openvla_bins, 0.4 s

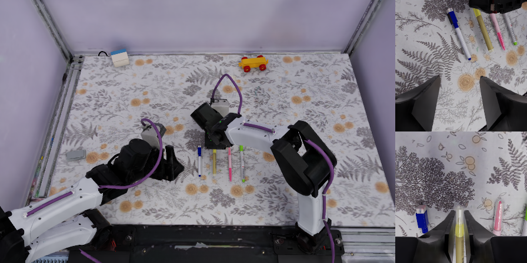R 59 41 1066, 0 0 100, 100 3 0, 12. L -74 101 947, 58 -23 78, 81 13 -57, 49. Camera 978, -3 -50 -87

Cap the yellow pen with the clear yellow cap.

128 128 129 128 128 128 0 128 128 128 128 128 128 149
